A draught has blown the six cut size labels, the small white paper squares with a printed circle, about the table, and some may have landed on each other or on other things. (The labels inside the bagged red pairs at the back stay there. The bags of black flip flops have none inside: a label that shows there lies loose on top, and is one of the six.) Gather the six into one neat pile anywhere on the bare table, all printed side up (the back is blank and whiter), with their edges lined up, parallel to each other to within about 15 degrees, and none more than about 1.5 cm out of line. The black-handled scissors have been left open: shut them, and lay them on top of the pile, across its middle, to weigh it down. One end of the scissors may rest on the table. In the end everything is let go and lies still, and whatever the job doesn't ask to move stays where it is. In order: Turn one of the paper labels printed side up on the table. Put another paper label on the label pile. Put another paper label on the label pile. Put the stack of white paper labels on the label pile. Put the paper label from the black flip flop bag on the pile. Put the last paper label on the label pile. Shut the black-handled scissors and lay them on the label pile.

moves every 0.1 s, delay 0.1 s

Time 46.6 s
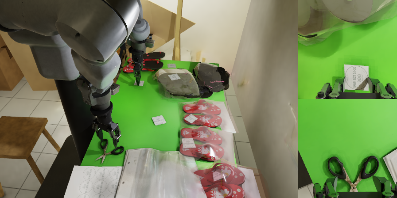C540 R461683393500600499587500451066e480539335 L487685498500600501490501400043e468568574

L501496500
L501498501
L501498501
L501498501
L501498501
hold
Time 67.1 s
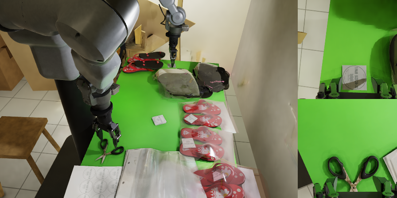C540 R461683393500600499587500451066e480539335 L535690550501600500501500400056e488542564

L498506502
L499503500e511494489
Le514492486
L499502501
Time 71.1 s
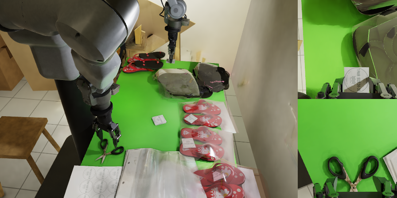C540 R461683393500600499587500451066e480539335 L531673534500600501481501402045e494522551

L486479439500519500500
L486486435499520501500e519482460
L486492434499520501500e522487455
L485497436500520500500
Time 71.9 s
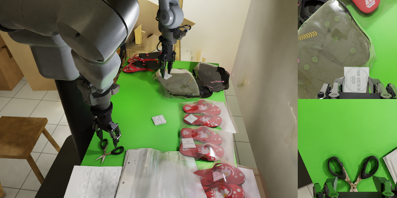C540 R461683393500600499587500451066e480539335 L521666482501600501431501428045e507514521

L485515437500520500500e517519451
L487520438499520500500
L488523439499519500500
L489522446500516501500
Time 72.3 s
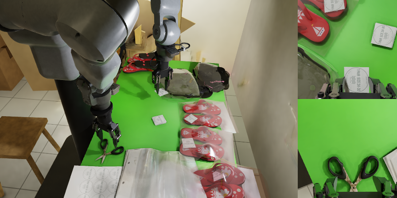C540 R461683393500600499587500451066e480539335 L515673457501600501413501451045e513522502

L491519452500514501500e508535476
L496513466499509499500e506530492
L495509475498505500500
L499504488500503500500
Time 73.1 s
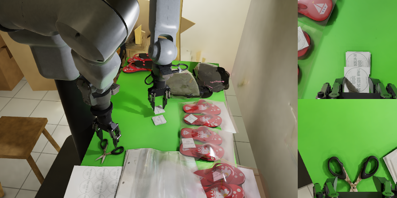C540 R461683393500600499587500451066e480539335 L511680439501600501405501468045e516534489

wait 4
L500506495
L501511491
L502515487
L503516485e502524497
L502514490e503523502
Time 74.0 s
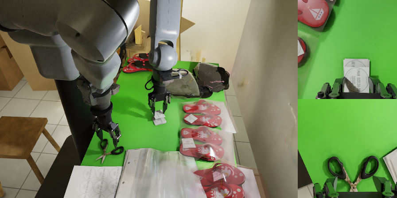C540 R461683393500600499587500451066e480539335 L511685435500600501405501469045e516539486

L501511495
L503507500
L503504501
L502502501500500500514
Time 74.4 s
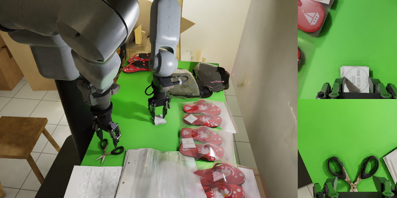C540 R461683393500600499587500451066e480539335 L511689432500600500405500468045e517545486

L501501501500500500512
L501501501500500500508
hold
hold
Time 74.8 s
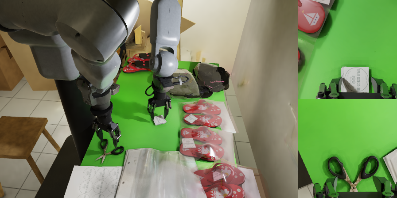C540 R461683393500600499587500451066e480539335 L511689432500600500405500469056e517545486

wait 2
L501497500
L500494500
L501486500e501493509
L500481500e500489510
L500482499
L500485499
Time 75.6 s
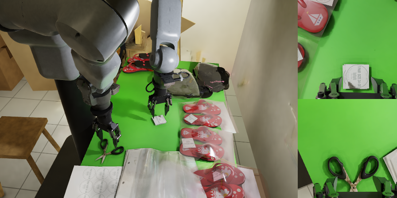C540 R461683393500600499587500451066e480539335 L512684433500600500405500468056e517542488

L500492500
L500497500
hold
hold
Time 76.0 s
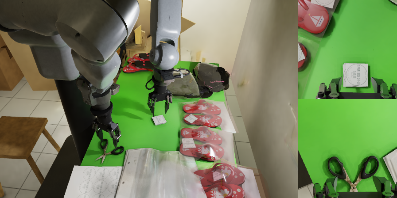C540 R461683393500600499587500451066e481540335 L512681433500600500405500469056e517540489

hold
R501505502
R501510504
R502513507e516507518
R501515508e518507521
R500513503
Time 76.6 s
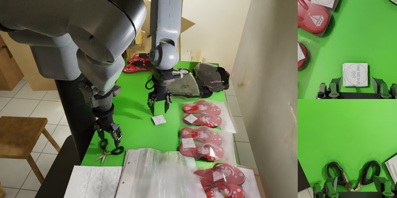C540 R462687396500600500587500450066e484542338 L511681433500600500405500469056e517540489

R498511501
R499507500
R500505500
R500502500e505498507
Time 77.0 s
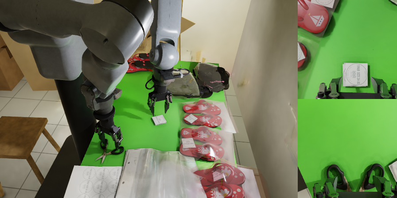C540 R462690396500600499587500451066e486545342 L512681433500600500405500469056e517540489

Re504497506
hold
hold
hold
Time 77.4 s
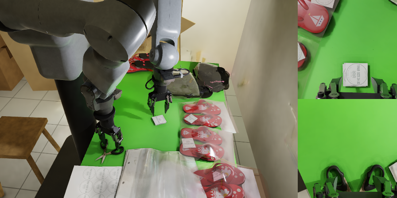C540 R462691396500600499587500451066e487545343 L512681433500600500405500469056e517540489

R500502500
R500503500
R500503500501501500488
R499501500501501500488
R499500499500500500479e503498504
R500499500500500500485e504497506
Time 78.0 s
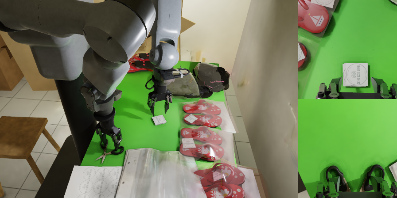C540 R462691396500600500587500450054e487545343 L512681433500600500405500469056e517540489

R500499500500500500478
R500499500500500500485
R499499501500500500478
R499499501500500500485
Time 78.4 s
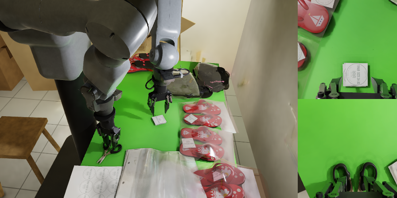C540 R462691396500600500587500450029e488544344 L512681433500600500405500469056e517540489

R500500500500500500491
hold
hold
hold
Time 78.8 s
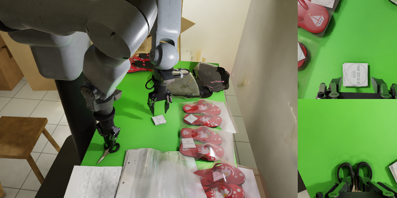C540 R462691396500600500587500450017e488544345 L512681433500600500405500469056e517540489

hold
R500500500500500500490
R500500500500500500490
R500500500500500500492
R500500500500500500493
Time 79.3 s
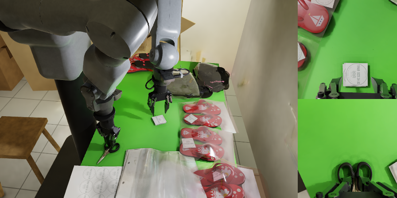C540 R462691396500600500587500451015e488544345 L512681433500600500405500469056e517540489

R500500500500500500493
hold
R500496500 L500496506499499499500
R500492500 L499492513499498498500
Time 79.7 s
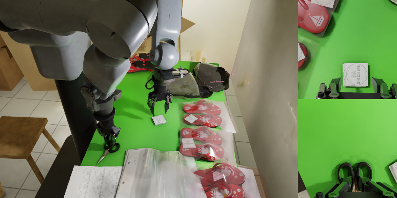C540 R462691396500600500587500450015e488543345 L512681433500600500405500468056e517539491

R504485504500502500490 L496484527498497497500
R508480507500504500490 L494479537496496497500
R520477518501508499490 L492473549496495497500
R528475524501512499490 L490469555495495496500
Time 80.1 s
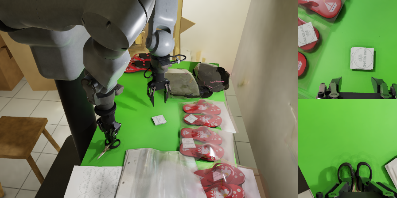C540 R464685398499600499584500446015e488539345 L512673445506600495407503463056e515531504

R538477532501515498490e506483514 L488467557495495495500
R545481536500517498490e510487520 L487467557495494496500e468463562
R549487539500517498490 L487467556494494496500e459464563
R548492539501517498490 L489467557495494495500
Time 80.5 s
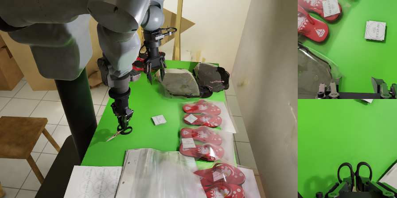C540 R477677409499600499568500427015e490534349 L509660468514598488411507454056e504517531

R546501539501517498490 L488471550496494497500
R544507539501518499490 L490475542496495497500
R538510535500516500490 L494483530497496498500
R534510531500514499490e509532512 L494489520498497499500e472485513
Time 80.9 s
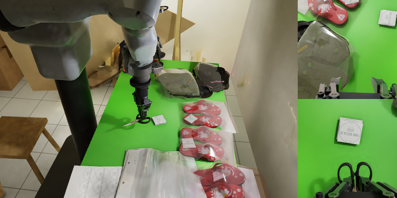C540 R495677424500600499547500411015e495538358 L507648487521596483415510447056e483508554

R523508523501509499490e503534501 L498495510e489486499
R511506518502507501490 L498499505
R505503508500504501490
R503501504e499509498
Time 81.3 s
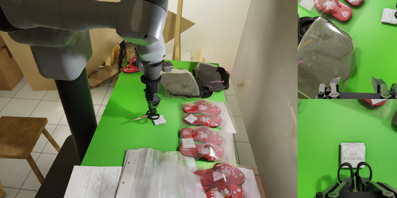C540 R504680431500600500535500406015e497546361 L506646491523596482417510446056e477504556

R500500502e498508495
R499501501
hold
hold
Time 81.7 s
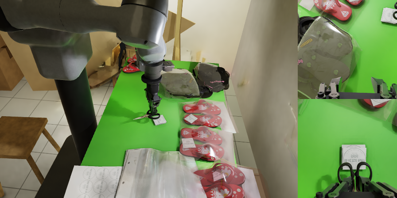C540 R504680432500600499534499406015e497549361 L506646491522596482417510446056e477504556

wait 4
R506503503
R512507505
R518510508e500521501
R520512509e500526501
R518513510
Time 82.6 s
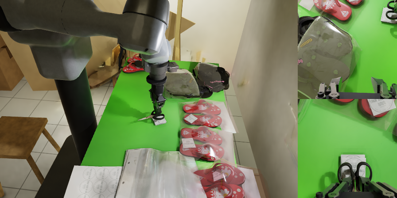C540 R510683434500600499535499406015e497553362 L505646491522596482416510446056e477504556

R518513509
R510510507
R502508503e498514498
R498505502e496514495
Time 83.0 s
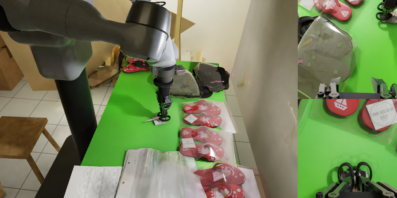C540 R516687436501600499535499406015e497559364 L505646491522596482416510446056e477504556

R498504501
R500502501
R500502500
R500501500501500500514
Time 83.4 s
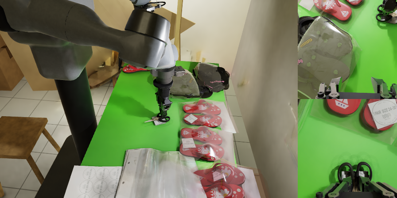C540 R515689436500600499534499406015e497562363 L505646491522596482416510446056e477504556

R499500501501500500508
R499500500500500500505
R498500501
hold
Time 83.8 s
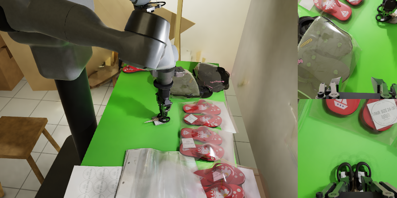C540 R515689436500600500534500406023e497562363 L505646491522596482416510446056e477504556

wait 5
R500498500
R500496500
R501490500
R502486500
R500479496e496493488
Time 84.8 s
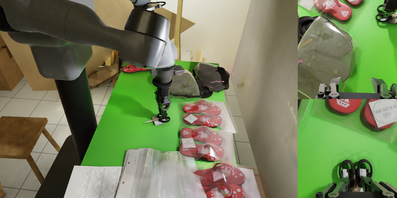C540 R514687436500600500535500406023e496561362 L505646491522596482416510446056e477504556

R496474493e494490483
R488467488
R484463482
R479460476
